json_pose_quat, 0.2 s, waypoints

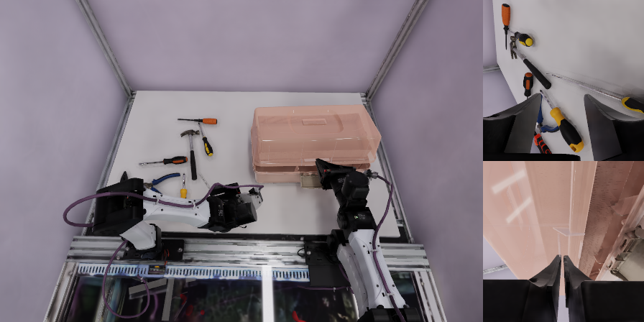R 263 -252 179, 95 7 -29, -29 -2 -96, 5. L 185 85 81, 81 -4 -58, -56 -33 -76, 57. Camera -205 -8 944, 52 2 -85, 3 -100 -1
{"right": {"position": [0.263, -0.252, 0.179], "rotation": [0.437, -0.588, 0.548, -0.403], "gripper": 0.005}, "left": {"position": [0.185, 0.085, 0.081], "rotation": [0.247, -0.720, 0.522, -0.384], "gripper": 0.057}}

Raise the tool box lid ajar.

{"right": {"position": [0.251, -0.251, 0.147], "rotation": [0.405, -0.617, 0.563, -0.372], "gripper": 0.000}, "left": {"position": [0.186, 0.035, 0.101], "rotation": [0.263, -0.631, 0.581, -0.441], "gripper": 0.058}}
